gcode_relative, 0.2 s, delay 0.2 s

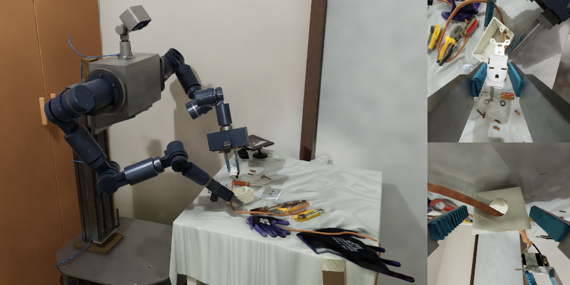R 504 -99 33, 49 59 -65, -77 63 0, 92. L 478 -22 126, 27 -21 -94, -96 -11 -25, 31. Camera 994 -1677 871, -32 88 -34, 94 34 0

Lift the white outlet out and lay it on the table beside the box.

T1 G91 G1 X-4.0 Y-4.5 Z10.3 A0.0 B-0.1 C-0.1 S91.8
T2 G91 G1 X-7.5 Y1.9 Z-1.8 A-2.4 B-2.2 C0.2 S20.6
